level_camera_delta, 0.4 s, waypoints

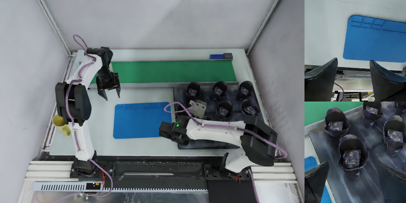R 176 798 400, 44 26 86, 89 1 -46, 84. L -215 829 516, 8 100 -5, 97 -6 23, 56. Camera 950, -2 86 50, 100 2 0

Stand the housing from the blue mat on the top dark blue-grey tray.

R502494497501500495501 L500500500500500500501
